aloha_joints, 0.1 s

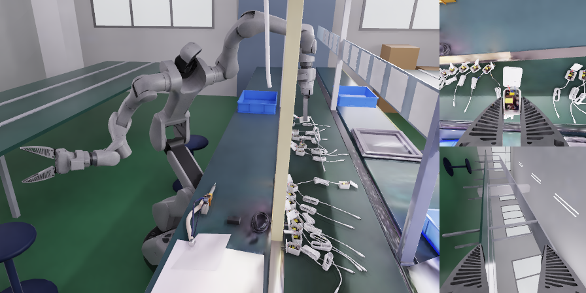R joints -103 -8 34 -135 -34 -70 -34, 46 -789 266, 0 -98 18, -13 18 98, 119. L joints -99 -13 -133 -95 -6 -67 32, 427 407 321, 15 -4 -99, -62 77 -13, 35. Base. Head 32 44. Camera 1406 -886 822, -73 56 -39, 61 79 0
[-1.728, -0.234, -2.319, -1.657, -0.107, -1.166, 0.566, 0.29, -1.793, -0.139, 0.594, -2.354, -0.598, -1.218, -0.592, 0.99, 0.000, 0.000, 0.000, 0.557, 0.760]

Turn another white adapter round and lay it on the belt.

[-1.751, -0.216, -2.370, -1.661, -0.038, -1.136, 0.580, 0.24, -1.793, -0.139, 0.594, -2.354, -0.598, -1.218, -0.592, 0.99, 0.000, 0.000, 0.000, 0.556, 0.759]
